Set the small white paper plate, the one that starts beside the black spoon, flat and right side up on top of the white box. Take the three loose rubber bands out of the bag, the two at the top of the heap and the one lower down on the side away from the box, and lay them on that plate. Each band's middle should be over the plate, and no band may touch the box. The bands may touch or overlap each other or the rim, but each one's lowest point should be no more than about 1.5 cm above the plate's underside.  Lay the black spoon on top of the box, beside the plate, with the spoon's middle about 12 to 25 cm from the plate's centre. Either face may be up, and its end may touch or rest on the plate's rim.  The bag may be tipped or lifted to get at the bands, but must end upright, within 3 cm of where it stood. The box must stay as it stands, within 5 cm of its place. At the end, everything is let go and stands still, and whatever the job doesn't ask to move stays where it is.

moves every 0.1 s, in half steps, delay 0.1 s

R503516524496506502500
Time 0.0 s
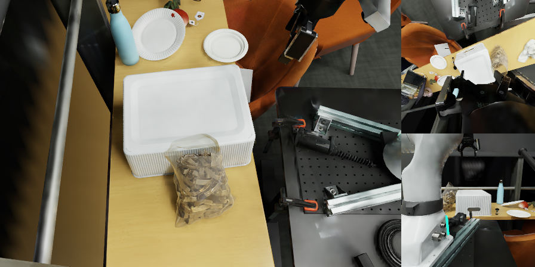C563 R542614363479598506471499404089e671533330

R507532548492512506500
R510548573488518507500
R509540561488514505500
R509542561486512505491
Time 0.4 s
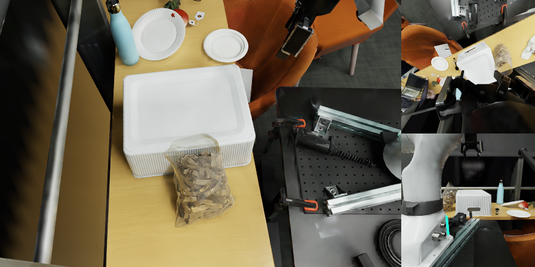C563 R543618370477597504465496406089e670533331

R507542562486514507491
R506548572483516509493
R505538558488512507500
R507540560488512507500
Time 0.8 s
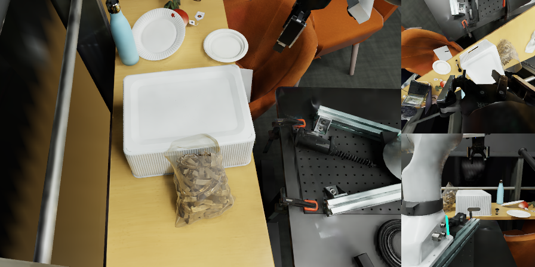C563 R544624378475597500458490410079e667532332

R505540562488512507500
R506546572485514509500
R505538558488512507500
R507540562488512507491
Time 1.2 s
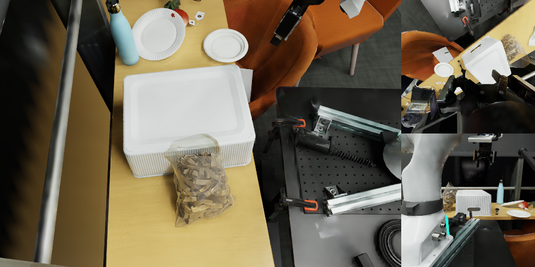C563 R545631388471596496451482414080e663531336

R505542566488514507491
R504546576485516509493
R503536562490512507500
R499538566490512507496
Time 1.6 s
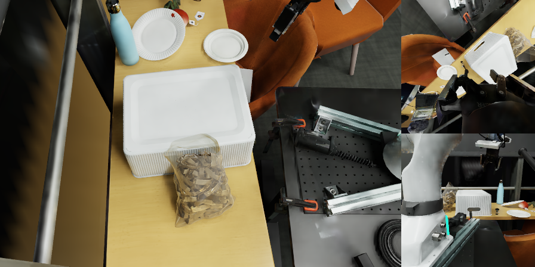C563 R547637396468594493446476420071e659530339

R494538568490512507500
R494542578487514509500
R493534564490510505500
R492536568490510505500
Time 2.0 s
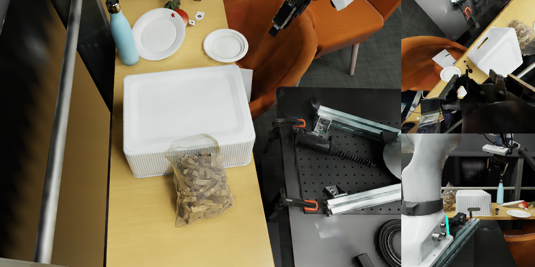C563 R549644407464593490440468427066e651530343

R490538572490512507500
R494544582488514507500
R494536568492510506500
R494538570490510505492
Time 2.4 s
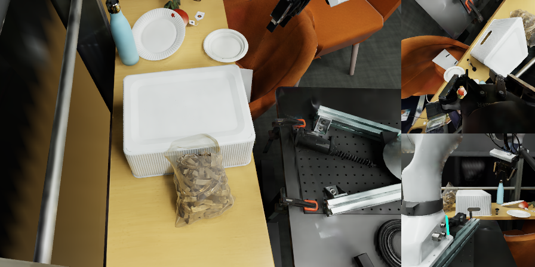C563 R551650416459590488436462434066e642530347

R492540572488512505492
R494544580486514507493
R494536568490510505500
R498540574490510505495
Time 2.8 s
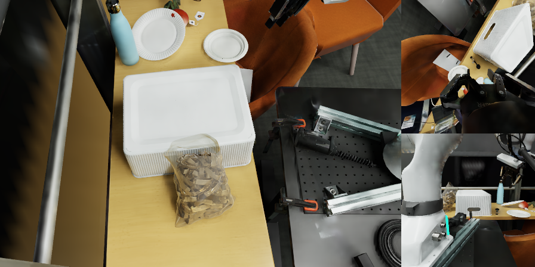C563 R551657425455588486432456441058e631533350

R498542578490512505495
R499546588488514507500
R500536572490510507500
R500540576490510507500
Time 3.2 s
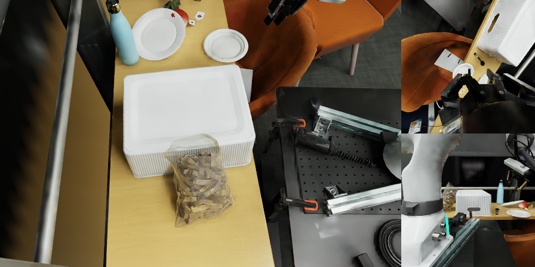C563 R552663435452586484429451449053e619537355

R496542578487512509500
R495548586485514509500
R494540570490510507500
R492546572490512507492
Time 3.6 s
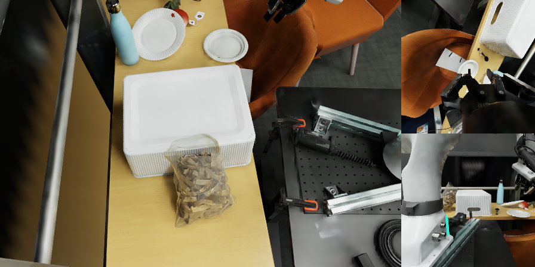C563 R554669445448584483427446458053e611543362

R486552571487514509492
R486552573487516511493
R486564575485518513495
R484572573483520513495
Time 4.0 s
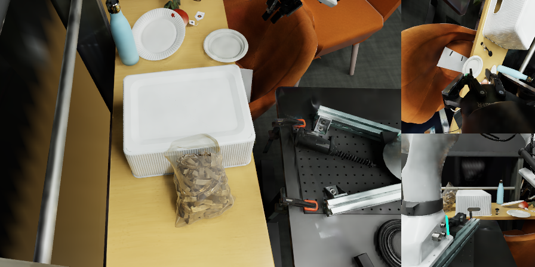C563 R554675452445582483425443466045e605550369

R481566563483518511495
R475572555487512509500
R469574550492506506500
R466572546496504506500
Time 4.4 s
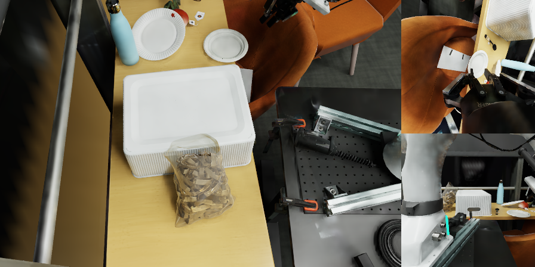C563 R554687460440578482425438477040e601561379

R470552536
R470546528
R473538523
R473532521
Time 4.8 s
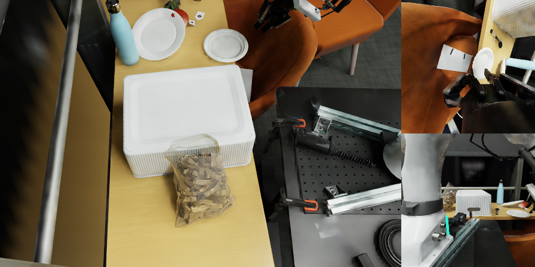C563 R551697463440578482425437478040e597569383

R477530519
R479526519
R483522519
R485520519
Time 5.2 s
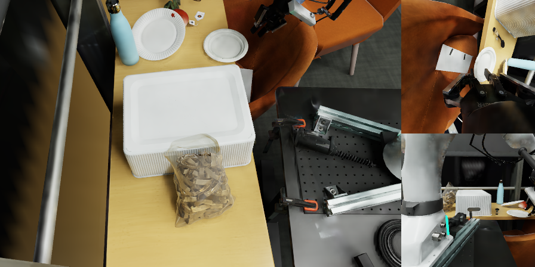C563 R549702463440578481425437479040e596573385

R485518519
R485518519
R485516519
R487510519
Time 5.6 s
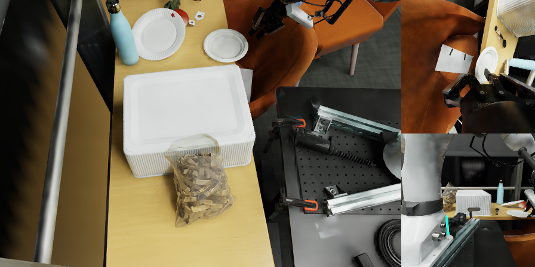C563 R548704463440577480425437479040e595575386

R489506519
R491502520
R493500518
R493498518
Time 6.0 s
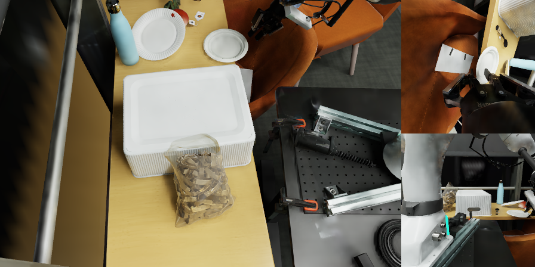C563 R547706463440577480425437479040e595576387

R493498518
R495500514
R497500510
R498502504
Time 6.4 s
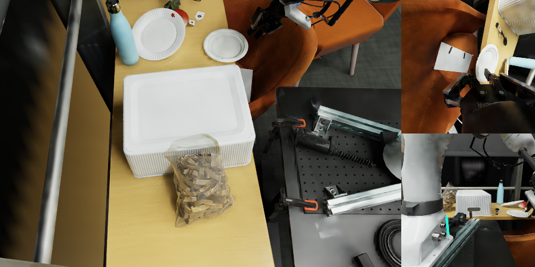C563 R546705465438577482426436479040e596577387

hold
hold
hold
hold
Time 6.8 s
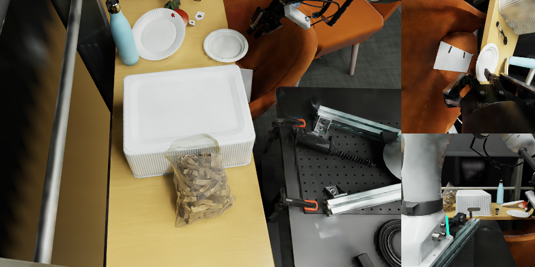C563 R546706466438576482427435479040e596577388

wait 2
R482516497
R464532496
R454548492
R452558489
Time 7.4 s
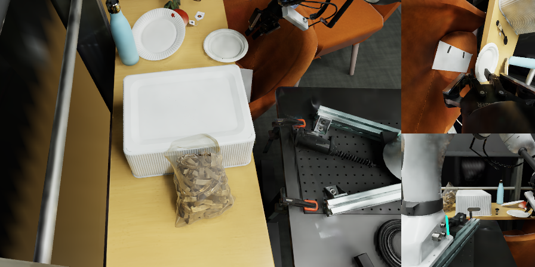C563 R544706466438576482427435479040e595578388

R464550492
R474536497
R486520501500500498461
R492506506500500498461
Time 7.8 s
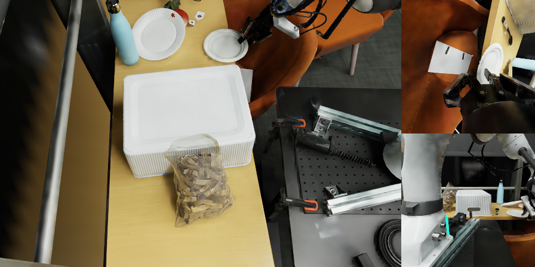C563 R538714463438576482427435479039e593583389

R496500504500500498463
R498500504500502498473
R500500502498502498482
R502502500498502498484
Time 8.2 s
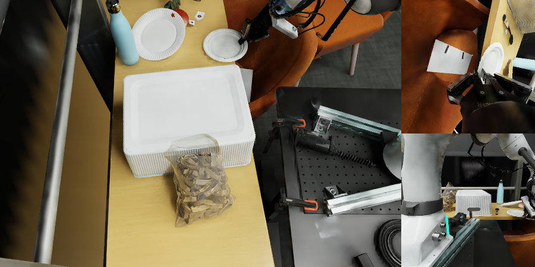C563 R537715464438576482427435478017e593584389

R504504498498502496484
R504504498498502496484
R504504498
R504504498
R504504498
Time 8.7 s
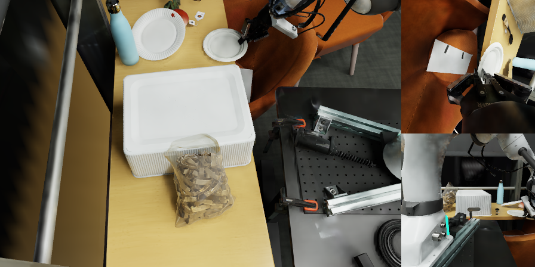C563 R537714464437576482427435478016e593584389

R504504498
R504470498
R504436498
R504404496
R509382490498498496486
R513360483496498496488
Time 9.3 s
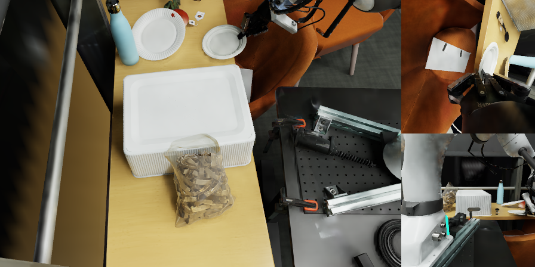C563 R535707467437576484427435479010e593581387

R519346475496498496492
R524336471494498496500
R520326465494496498500
R518368461494496500500
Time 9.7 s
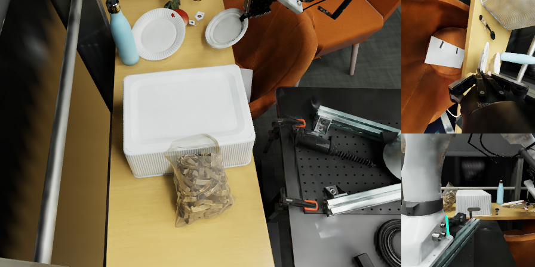C563 R535687469438577485426436478004e596569383

R516416459494496500496
R518462459492496498496
R518488461492496498496
R516494465492496498496
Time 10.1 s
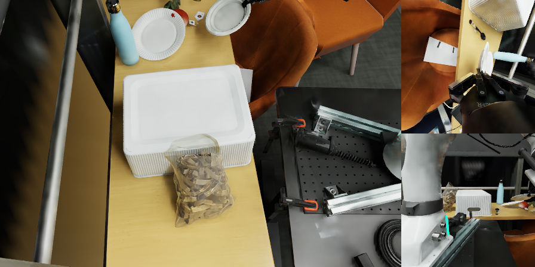C563 R536675468437576485427436479004e600561379

R514490469494496498496
R509486476
R505482484
R502486492
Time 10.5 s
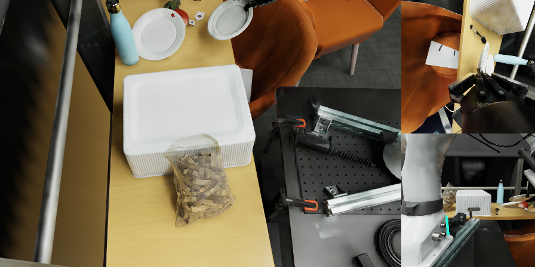C563 R537675465438577482426436479004e600560378

R502492496
hold
R500504502
R500506502
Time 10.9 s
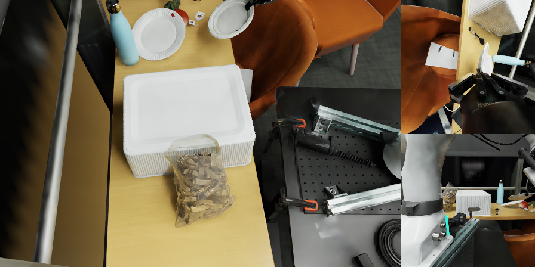C563 R538673464438577482426436479004e601559377

R498504504
R498504504
R498504504
R498504504
R498504504
R498504504
R498504504
R498504504
R498504504
R498504504
R498504504
R498502504
R498500504
R498500504
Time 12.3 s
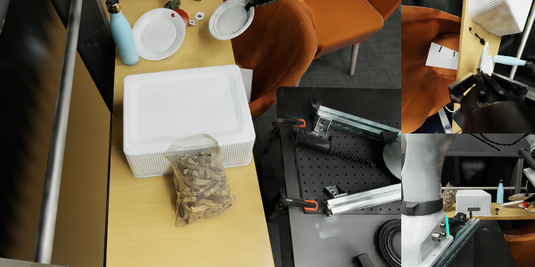C563 R538674464438577482426436479004e601559377

hold
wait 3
R495458484
R488414465
R481386441
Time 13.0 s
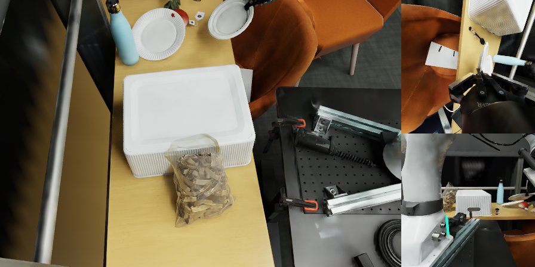C563 R537673464439577482426436479004e601558376

R480370419
R483392399498494502496
R490418387494488506496
R497448398494486506496
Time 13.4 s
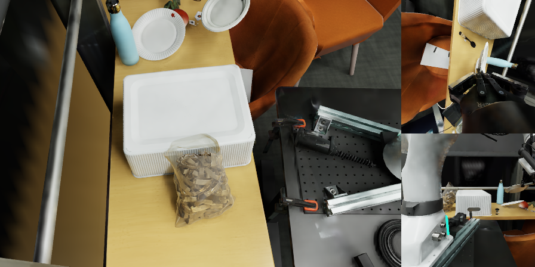C563 R531657456439577481427436476004e605550369

R500472396492482506496
R494486390492476506496
R488490383492472508496
R484494379493470510496
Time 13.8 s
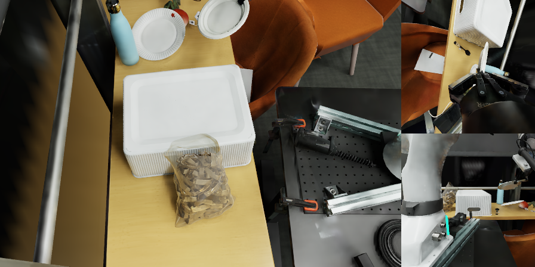C563 R528653444439575473431434472004e608546365

R484494379493470510496
R484494379495470510496
R493490405496476508496
R493490405495476510496
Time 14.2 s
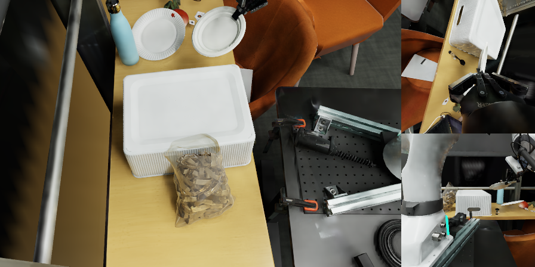C563 R523655429441572463437431465004e608545363

R493490402495476510496
R490492393495472510496
R495490410496478508496
R493490407495478510496
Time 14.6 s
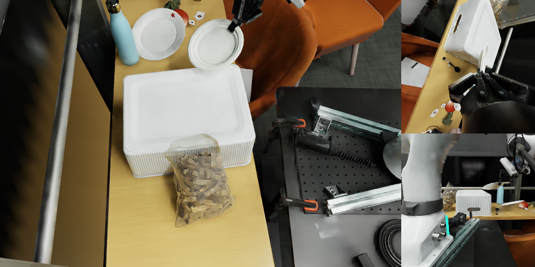C563 R520655419443570456443428460004e608544361

R493490404495476510496
R490492393495472510496
R495490414495478510496
R493496411496480508496
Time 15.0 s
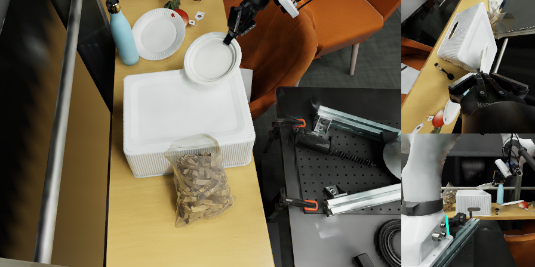C563 R516657406447567448451426455004e607544360

R493502409495478510496
R491506407495478510496
R487518403498484508496
R485528405498492506496
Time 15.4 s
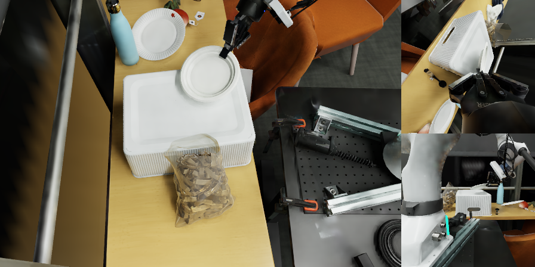C563 R513658395451565441457424452004e606544358

R486534423498498506496
R489538441
R498536466502502504514
R501534484506502500500
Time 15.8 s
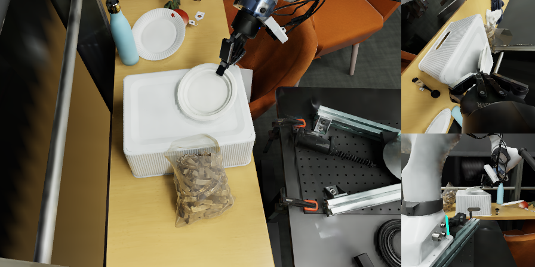C563 R511664384453564439459423451004e604545357

R502532492510502499512
R502530494512502497500
R506528494512500495506
R510528497510500495508
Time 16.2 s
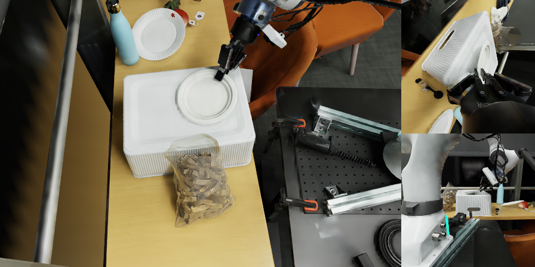C563 R511669385454567442457426448017e602546356

R522520507508500496506
R533512518506500496500
R546494532504496496500
R552482543504496498500
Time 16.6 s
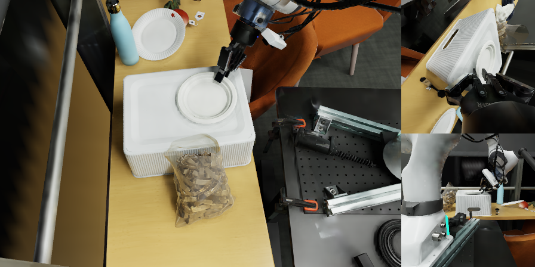C563 R512672387455571445455429446024e602546356

R546474536
R542440530510486495500
R543410528521474487500
R531416514517478489500
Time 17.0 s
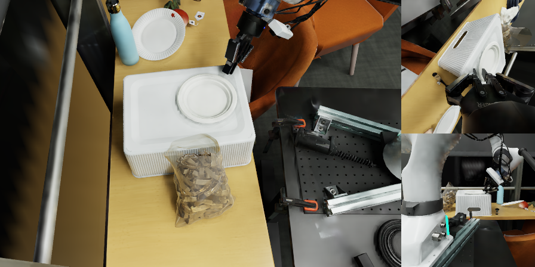C563 R518670394460575447455434441024e604545357

R516432499508488494500
R513462487
R515486483
R517494483
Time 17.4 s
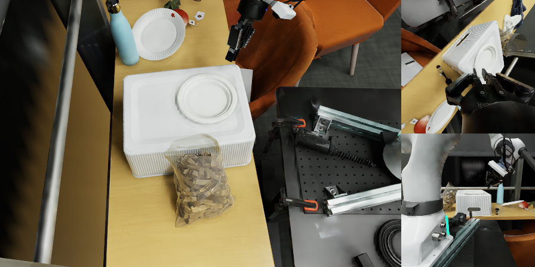C563 R519661397465579450458439433024e608542355

R517494485
R515494487
R511492489
R506490492
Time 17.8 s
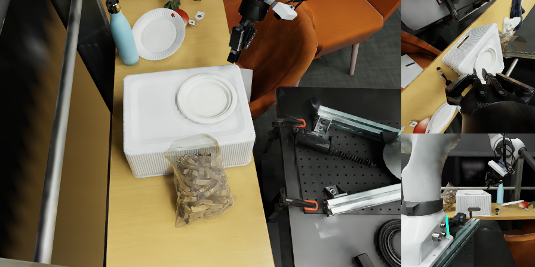C563 R520661396467579449457439434024e608542355

R502490494
R502494498
hold
hold
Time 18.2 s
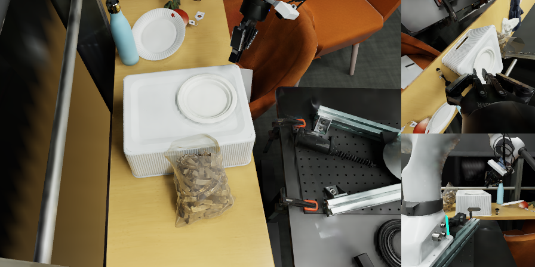C563 R521660395466579448457438434024e609541354

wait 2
R498502502
R498502502
R498502502
R498502502
R498502502
R498502502
R498502502
R498502502
R498502502
R498502502
R484502529508492496500
R471504557516486495500
R460504574520482493500
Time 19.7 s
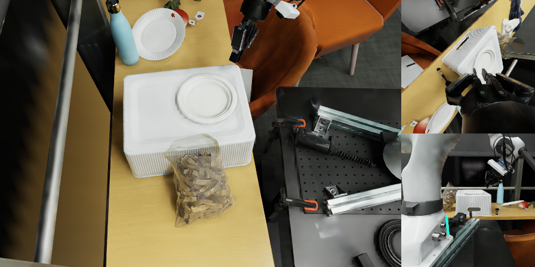C563 R521660396468580449458440432024e609541355

R451510586522480491500
R449514591524478491500
R451516590523478489500
R451516592523478489500
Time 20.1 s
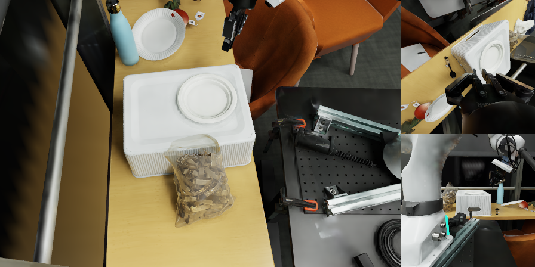C563 R516659405474586457463449422024e605544356

R451514594523476489500
R453514590521478491500
R453522592525474489500
R453530594529470489500
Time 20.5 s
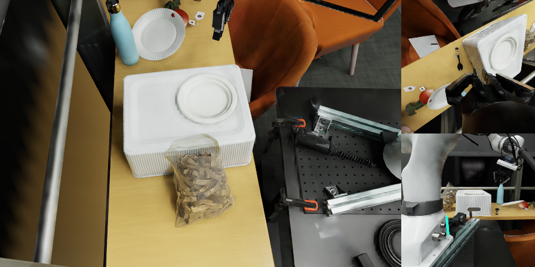C563 R509660419483593467471464411024e596551359

R464530572521476491500
R467550558522474491516
R471570553527470489517
R476590537529468489536
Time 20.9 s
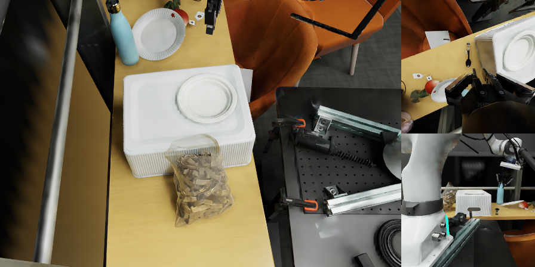C563 R505663427490597477479475406026e591558361

R479604519530468492527
R484604505526470493519
R492604496522476493521
R500602492518480495512
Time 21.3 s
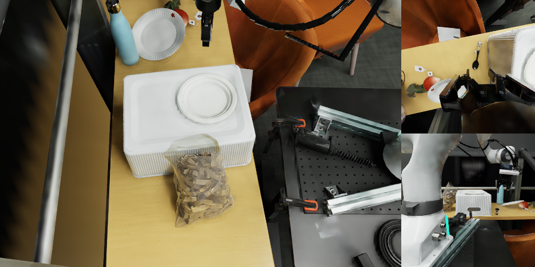C563 R502676431497599490491490401061e585564360

R506596492514484497511
R508572494510486499500
R508562494506490500500
R506552494502494500500
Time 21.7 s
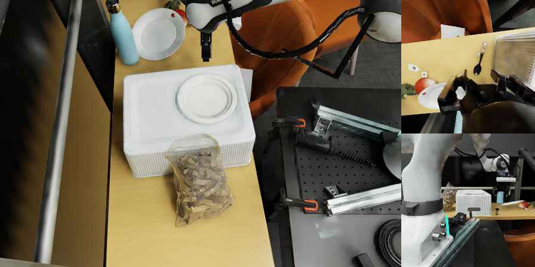C563 R502690429501600499499499400073e580569358

R504548492
R502546492
R500542492
R498538492
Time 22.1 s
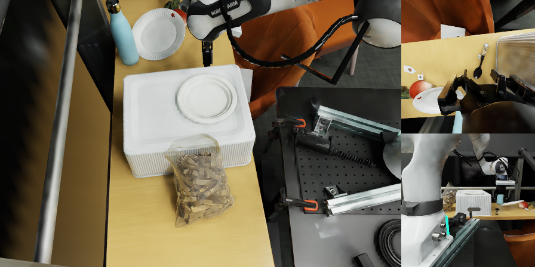C563 R503695428502600500500500400073e579571358

R498534492
R498532492
R498532492
R498532492
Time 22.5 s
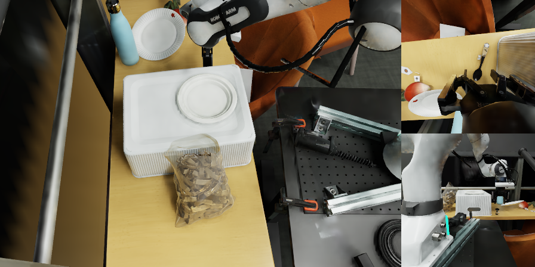C563 R503699427502600501500501400073e578573358

R498526494
R498520496
R498516496
R498514496
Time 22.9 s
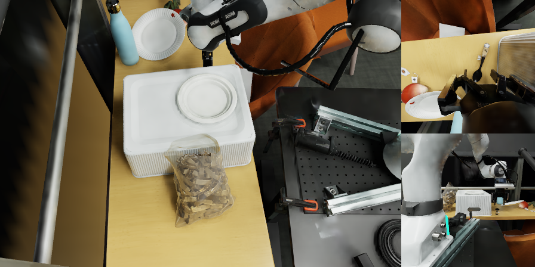C563 R503701426502600501501501400073e577574358

R498512496
R498508498
R498504500
hold
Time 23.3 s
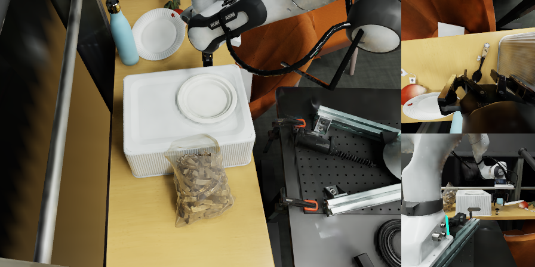C563 R503703426501600500501500400073e577574358

hold
hold
hold
hold
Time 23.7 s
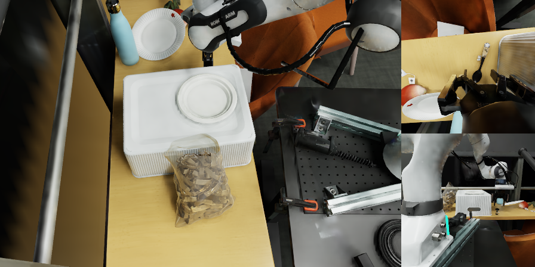C563 R503703426501600499501499400073e577574359

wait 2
R502518496502498500494
R502534492502496500494
R505546488500494500495
R507540490
R506536496
